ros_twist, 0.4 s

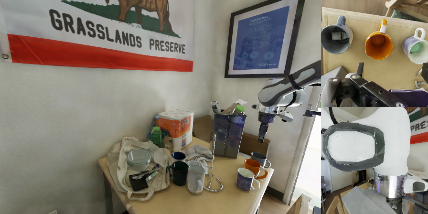R 440 -292 260, 1 0 -100, -16 99 0, 87. Camera 279 604 604, 75 -62 -22, -63 -78 1

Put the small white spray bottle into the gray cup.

twist: {linear: {x: 0.001, y: 0.001, z: 0.000}, angular: {x: 0.00, y: 0.00, z: 0.00}}
gripper: {position: 0.087}
